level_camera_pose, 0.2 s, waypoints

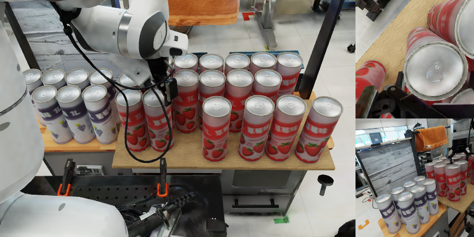R -83 643 659, -2 100 1, -68 -2 73, 88. Camera 908, -3 75 67, 100 4 0
R479661415498600501432498573088

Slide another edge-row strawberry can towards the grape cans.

R479654412498600499432500573089
